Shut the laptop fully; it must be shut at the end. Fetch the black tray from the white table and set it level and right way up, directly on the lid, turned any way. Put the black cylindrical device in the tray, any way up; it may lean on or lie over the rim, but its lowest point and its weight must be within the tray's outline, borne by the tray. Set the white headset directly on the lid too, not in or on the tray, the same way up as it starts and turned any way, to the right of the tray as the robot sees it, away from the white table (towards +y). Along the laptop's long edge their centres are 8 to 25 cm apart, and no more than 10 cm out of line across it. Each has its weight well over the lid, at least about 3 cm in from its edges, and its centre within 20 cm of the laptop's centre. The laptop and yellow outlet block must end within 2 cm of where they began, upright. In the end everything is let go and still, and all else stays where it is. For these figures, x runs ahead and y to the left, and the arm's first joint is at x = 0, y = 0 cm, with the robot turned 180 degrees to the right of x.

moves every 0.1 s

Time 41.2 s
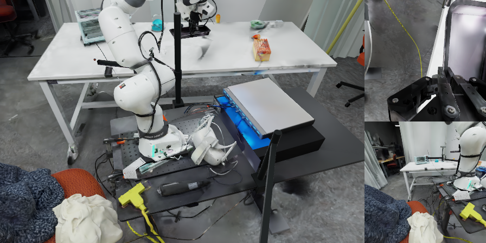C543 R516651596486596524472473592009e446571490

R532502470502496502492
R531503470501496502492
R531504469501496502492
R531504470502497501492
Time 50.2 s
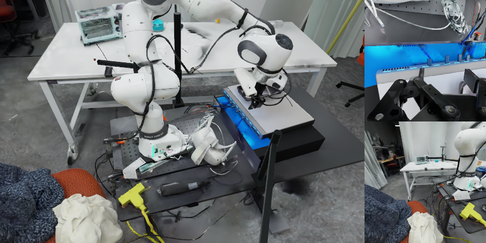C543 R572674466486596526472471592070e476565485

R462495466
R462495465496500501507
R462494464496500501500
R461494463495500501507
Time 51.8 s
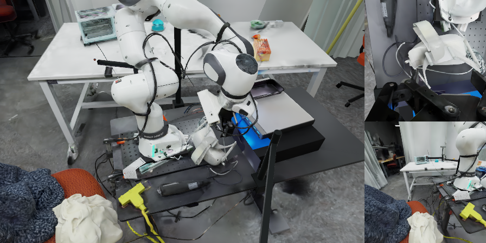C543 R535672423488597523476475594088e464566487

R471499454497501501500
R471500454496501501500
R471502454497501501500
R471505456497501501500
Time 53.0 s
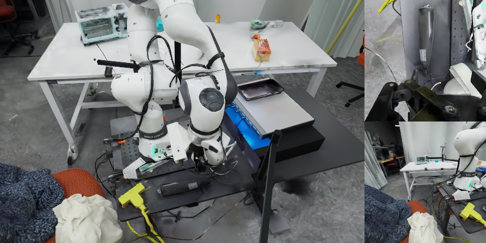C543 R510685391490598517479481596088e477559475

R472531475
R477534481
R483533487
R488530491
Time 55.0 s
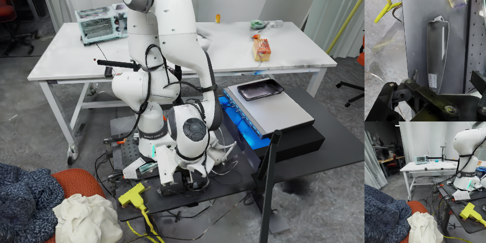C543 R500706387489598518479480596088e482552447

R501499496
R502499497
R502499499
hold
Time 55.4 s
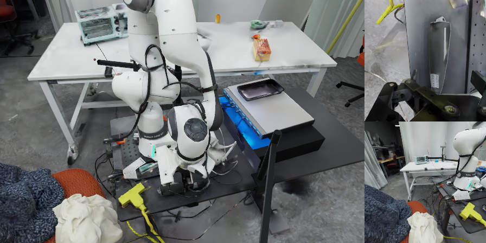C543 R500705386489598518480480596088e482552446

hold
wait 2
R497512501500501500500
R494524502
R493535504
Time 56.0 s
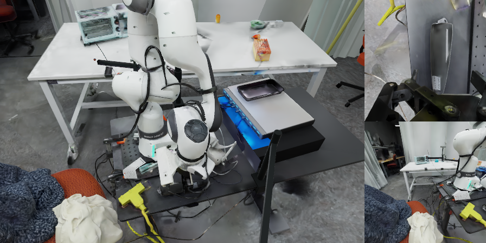C543 R499708385488598516480482596088e482552442

R494542508
R498539510502502498500
R503534512503503496500
R506527511503503496500
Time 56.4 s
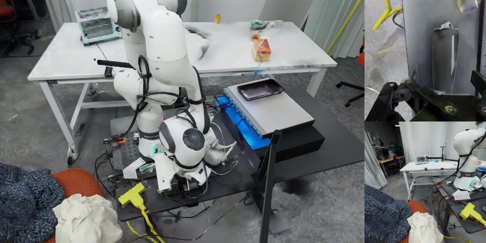C543 R496718386486598516481481596088e477553422

R506520509502502496500
R505516506502502497500
R503514504
R503510503500501499489
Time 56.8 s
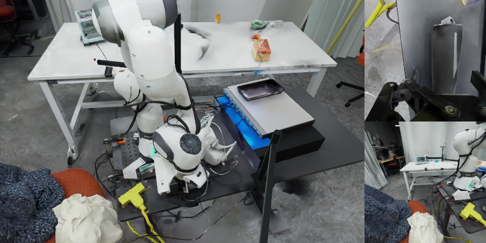C543 R497723388489598518482480596086e471555411

R503506503500500499489
R503503503500500500492
R502501502
hold
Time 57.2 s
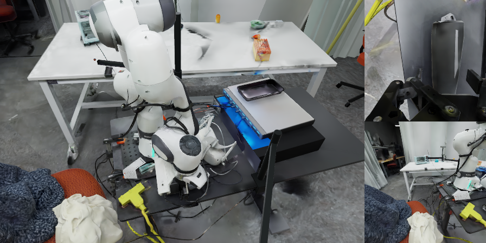C543 R497724388490598519482480596077e470556408

hold
hold
hold
hold
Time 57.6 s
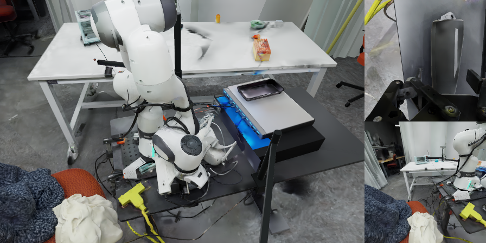C543 R498724389489598518482480596077e470556408

hold
R499500500500500500490
R499499500500500500490
R499499500500500500493
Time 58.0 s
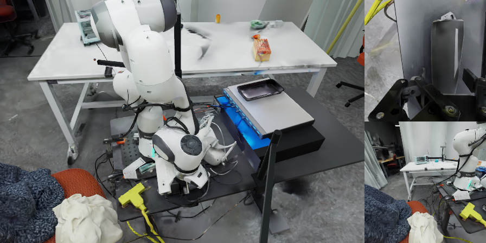C543 R498724389489598518482480596066e470556408

hold
hold
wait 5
R499500500500500500460
R498500500500499500460
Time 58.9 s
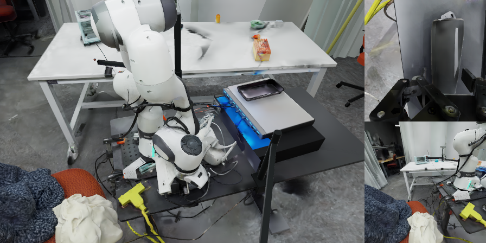C543 R498724389489598518482480596058e470556408

R498500500500499500460
R498500500500499500460
R499500500499500500460
R499500500499500500460
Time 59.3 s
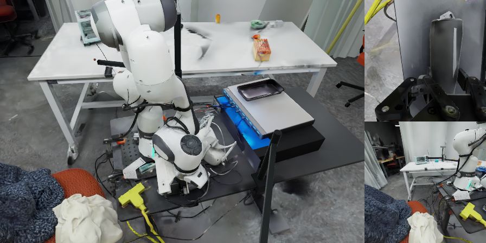C543 R498724389489598518482480596046e470556408

R499500500499500500460
hold
hold
hold
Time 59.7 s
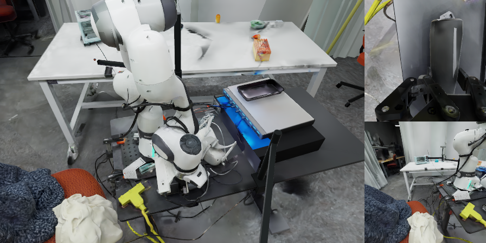C543 R497724389489598518482480596046e470556409

hold
R504487494
R508473490
R509461485e543484585
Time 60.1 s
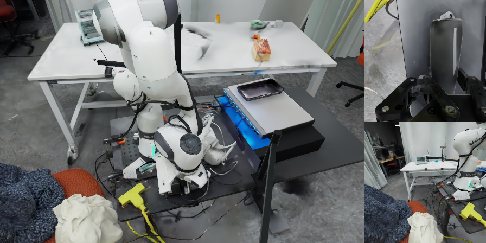C543 R500721387492598518483481597046e472555414

R505452483500498502490e547487601
R504447481499497503490e544492606
R508443480499497502490e535498600
R510456486499497502490
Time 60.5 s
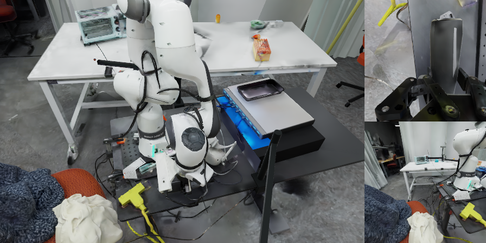C543 R500709382490598517483481597046e482552435

R509472494
R507486501
R507495506504500498490
R508498507504500497490
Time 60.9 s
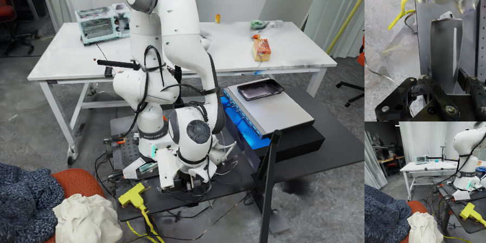C543 R500704380487598514482483597046e485553445

R509499507505500497490
R508498505504500498490
R507498503502500498490
R506499501
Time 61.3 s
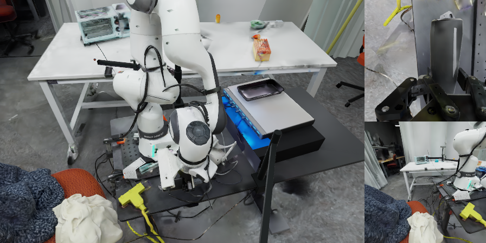C543 R502704381489598517482481596046e485553445

R504500501
hold
hold
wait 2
R501485497500492500490
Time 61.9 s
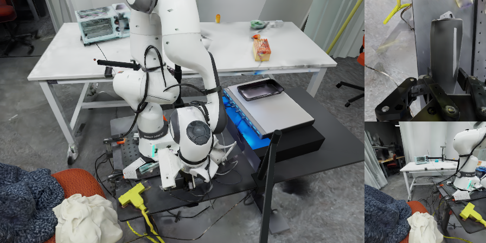C543 R502704381489598518481480596046e485553447

R503470495500483499490
R503456491499477499490
R502447488497473499490
R502445490496472499490
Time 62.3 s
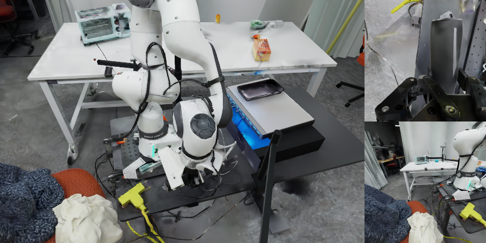C543 R505693380489598518460479589046e483554455

R501446493496471500490
R502452499496471500490
R504458504496471501490
R507466511497471501490
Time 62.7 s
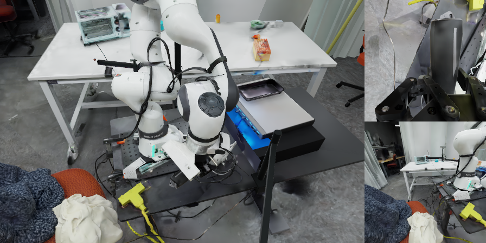C543 R509680380489598513435483574046e480558470

R510472516497471501490
R513480523497471501490
R516485528497472501490
R519490531497472500490
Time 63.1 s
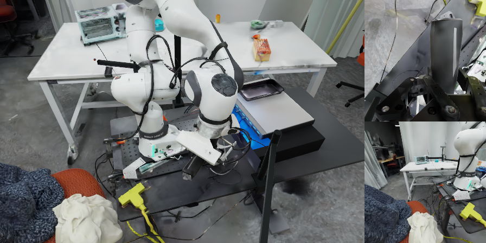C543 R516674388487599509416484552046e473561479

R520494533497473500490
R512497523497481500490
R512498523497481499490
R514499525497479499490
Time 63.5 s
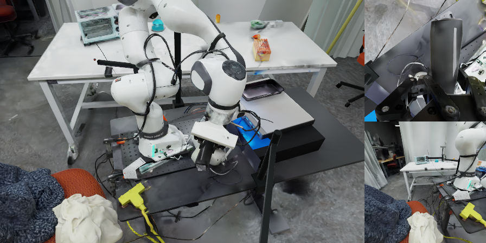C543 R523672397487599505406486531046e465563484

R509500518497484500490
R512500522497483500490
R515500525497481500490
R512501520497484500490
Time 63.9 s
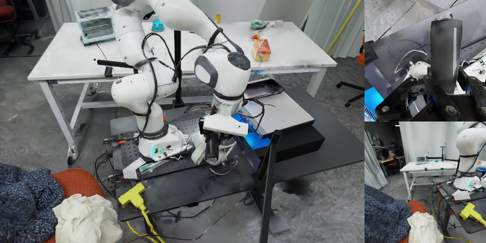C543 R529671405488599503401488512046e459565485

R515500523497483500490
R518499525497481499490
R516499521498484499490
R520499524498483499490e488500497
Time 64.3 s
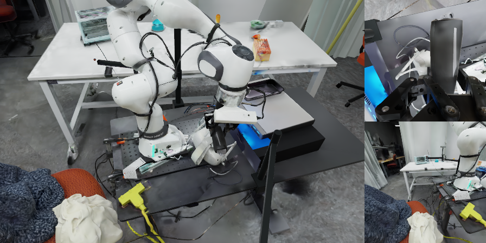C543 R535671414489599500401489494046e454566485

R522499526498481499490
R521500523498483500490
R524501526498482500490
R527502528499481500490
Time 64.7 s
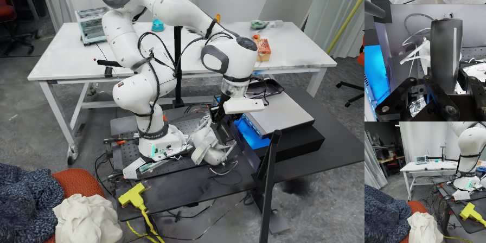C543 R540669423490599498404490475046e450566484

R526503526500483499490
R529504529500482499490
R530505530500482499490
R529505528500483499490
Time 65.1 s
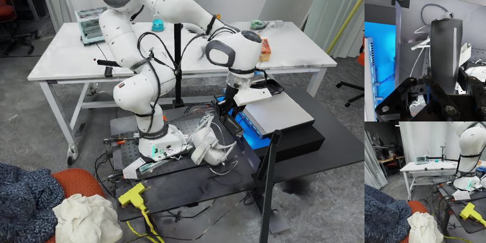C543 R547669433491600496410490457046e449564482

R530506531500482499490
R532506533501481499490
R530506531501482499490e519483476
R531506533501482500490e523482473
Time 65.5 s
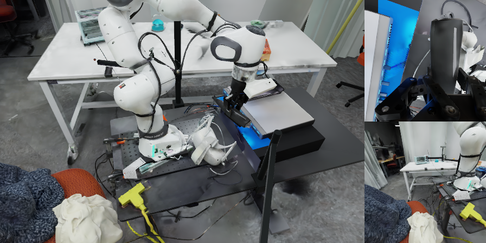C543 R554669444493600496420492441046e451562478

R532506534501481500490
R530506530501482500490
R532506531501481500490
R532506532500480500490
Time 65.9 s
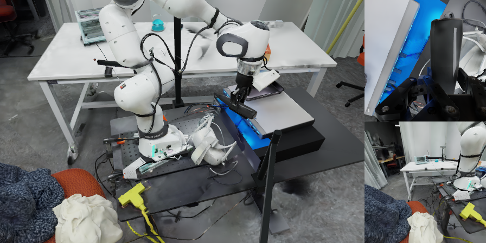C543 R561669455494600497432493427046e455558472

R531506530500481500490e535484468
R532506533500480500490e538484465
R533506535501480500490
R532507534502482500490
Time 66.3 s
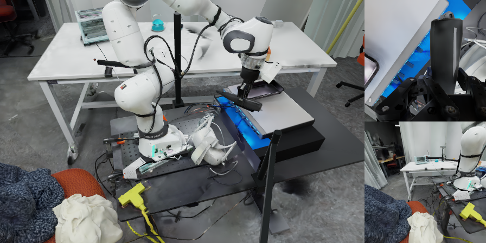C543 R568669464494600495448492415046e462555466

R533507536503481500490
R534506538503480500490
R533505534503481500490
R535504536503481500490e554496454
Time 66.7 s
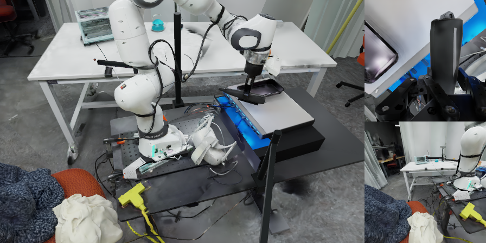C543 R574670475495600494466492406046e472553458

R537504538504481500490
R536504537505483500490
R536505542506483500490
R536505546506482500490
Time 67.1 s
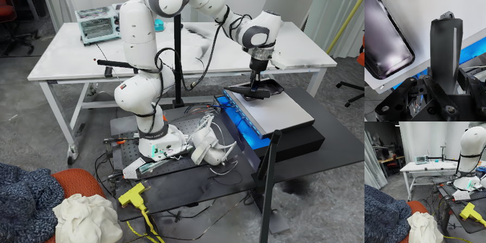C543 R582670483496600493485492401046e485553447

R534504546506483500490
R533504549506483501490
R533503548506483501490
R533503545505484501490
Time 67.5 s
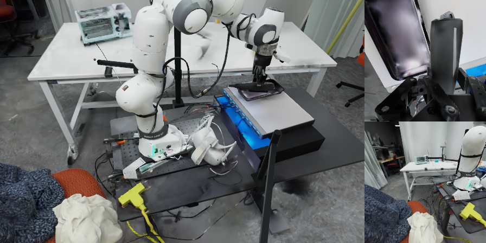C543 R590671495497600495505495400046e500558438

R533503545504484501490
R534503546504483501490
R535502546504482501490
R533514541503484501490
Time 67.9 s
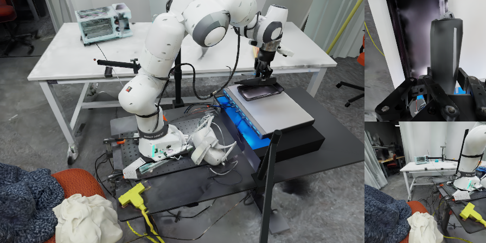C543 R597671507497600497521498402046e513565436

R530524534503486500490
R526531528503489500490
R520525520502492500490e535533496
R516522514502496500490e528528493
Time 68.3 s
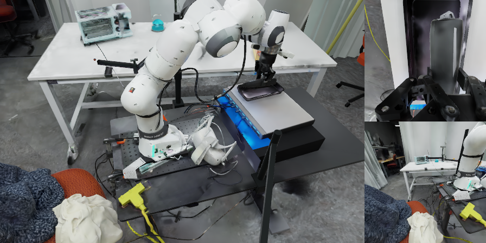C543 R601679513496600497532498405046e523573437

R513519510502498499490
R510516509
R508512509
R508509509502501498490
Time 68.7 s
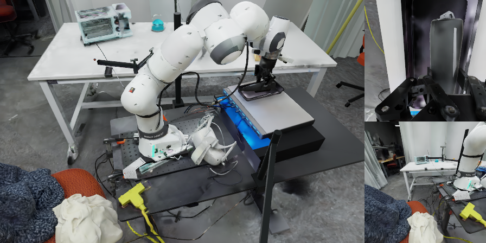C543 R602685513494600497534499406046e527577436

R509508510502501497490e511513494
R510507509502501497490e511513493
R509507510503502497490
R508507510503502498490
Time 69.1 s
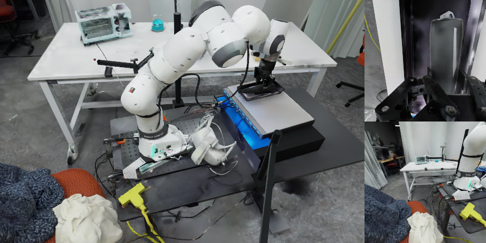C543 R602688513494600496534498406046e529579435

R508506509503502497490
R507504509503502498490
R507504509503502498490
R507503509503501498490
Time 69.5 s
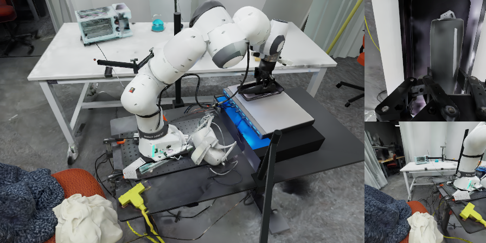C543 R603688513495600496534498406046e529580435

R507503509503501498490
R507503509503501498490
R506503509503501498490
R505503508503501498490
R504503507503501499490
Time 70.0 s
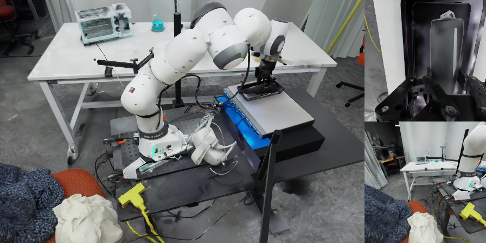C543 R604689515496600497534498406046e530581435

R502503504
R501503503
R500503501
R499503501
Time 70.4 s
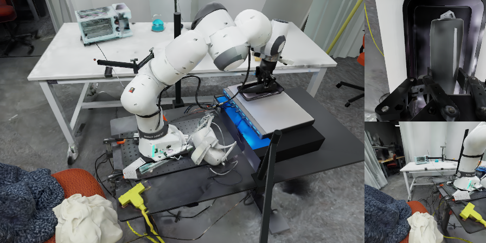C543 R605689516496600498533500406046e530582434

R498503500
R498503500
R498503500
R498503500
R498503500
R498503500
R498503500
R498503500500500500520
R498503500500500500520
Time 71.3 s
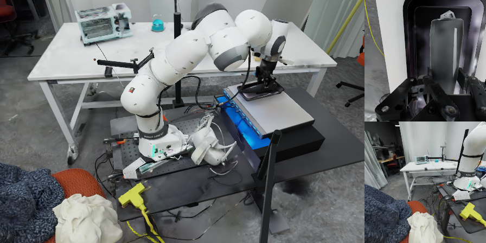C543 R605689516497600499533500406050e531582434

R498503500500500500520
R498501498500500500513
R499496497
R500493496
